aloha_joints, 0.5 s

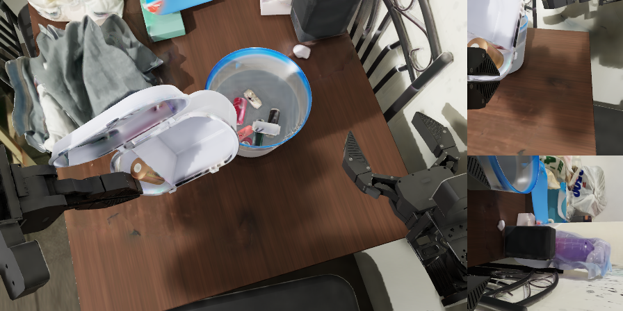R joints 49 -9 -6 -147 -10 17 3, 376 -243 141, 96 11 -27, 11 -99 0, 108. L joints 64 97 53 -122 -14 -36 -32, 326 152 163, 15 -68 -71, -19 69 -70, 6. Camera 159 29 777, 29 -5 -95, -18 -98 0
[1.111, 1.695, 0.918, -2.122, -0.251, -0.635, -0.552, 0.06, 0.863, -0.149, -0.108, -2.557, -0.171, 0.293, 0.045, 1.00]

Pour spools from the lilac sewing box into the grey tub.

[1.114, 1.695, 0.914, -2.122, -0.244, -0.640, -0.559, 0.00, 0.863, -0.149, -0.108, -2.557, -0.171, 0.293, 0.045, 1.00]
